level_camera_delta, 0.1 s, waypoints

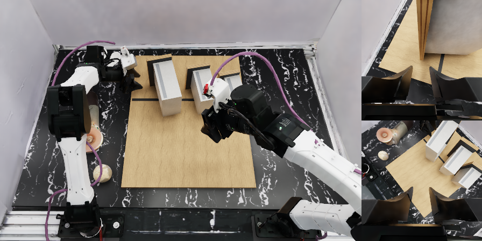R 84 720 424, -64 57 52, 63 0 78, 45. L -163 893 717, 87 39 30, 28 10 -95, 50. Camera 953, 0 86 51, 100 0 0

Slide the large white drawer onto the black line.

R500500500500499500499 L490420470506506493499
